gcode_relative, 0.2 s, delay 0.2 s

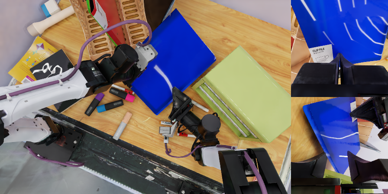R 313 -50 50, 35 90 -27, 7 26 96, 59. L 326 108 71, 55 -33 -76, -49 -87 3, 0. Camera 155 1 749, 15 6 -99, 40 -92 0

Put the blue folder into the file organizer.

T1 G91 G1 X4.1 Y19.8 Z6.4 A1.7 B-0.4 C0.9 S52.4
T2 G91 G1 X-0.5 Y0.2 Z-0.4 A0.1 B0.2 C0.0 S0.0
